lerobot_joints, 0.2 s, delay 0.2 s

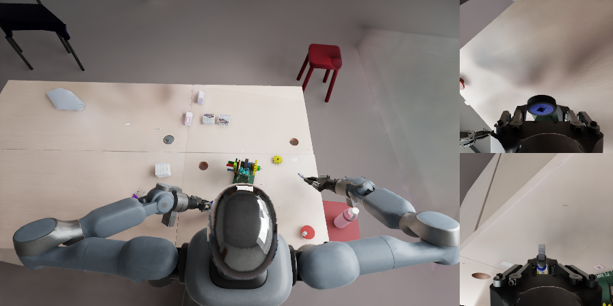R joints 50 11 -123 92 -110 -6 27, 463 -360 54, 50 53 -68, -71 71 3, 15. L joints -18 -6 75 -138 74 -31 15, 292 95 137, 25 -59 -77, 52 75 -41, 47. Camera -116 27 1247, 52 0 -85, 2 -100 1
{"right_j1.pos": 50.2, "right_j2.pos": 10.9, "right_j3.pos": -122.8, "right_j4.pos": 91.8, "right_j5.pos": -109.9, "right_j6.pos": -5.8, "right_j7.pos": 26.9, "right_grip.pos": 15, "left_j1.pos": -18.1, "left_j2.pos": -5.8, "left_j3.pos": 74.8, "left_j4.pos": -137.7, "left_j5.pos": 73.7, "left_j6.pos": -30.7, "left_j7.pos": 14.8, "left_grip.pos": 46}

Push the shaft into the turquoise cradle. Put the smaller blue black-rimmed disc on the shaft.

{"right_j1.pos": 59.7, "right_j2.pos": -1.7, "right_j3.pos": -121.0, "right_j4.pos": 101.1, "right_j5.pos": -117.9, "right_j6.pos": 5.4, "right_j7.pos": 33.3, "right_grip.pos": 0, "left_j1.pos": -22.5, "left_j2.pos": -7.7, "left_j3.pos": 70.8, "left_j4.pos": -138.4, "left_j5.pos": 52.5, "left_j6.pos": -31.2, "left_j7.pos": 26.2, "left_grip.pos": 2}
